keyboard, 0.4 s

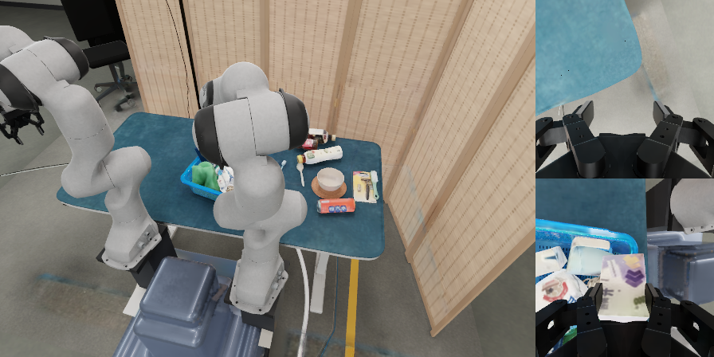R -99 775 865, -6 96 -27, -29 -27 -92, 47. L -919 743 975, 0 100 0, -61 0 -80, 68. Camera 1022, 0 71 71, 100 0 0

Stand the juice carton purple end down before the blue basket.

R> a14 r3 s16 i6 q29 j2 x40
